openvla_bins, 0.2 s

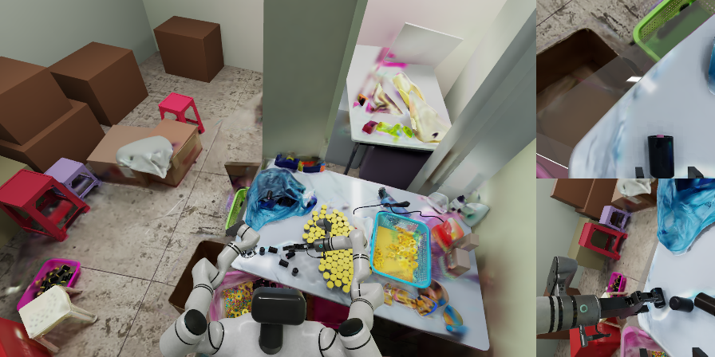R 96 328 1221, -85 24 47, 52 35 78, 50. L -98 371 1341, -4 46 89, 82 -49 30, 50. Camera 1328, 3 -63 -78

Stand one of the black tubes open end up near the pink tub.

128 128 128 128 128 128 198 128 136 142 127 128 128 199
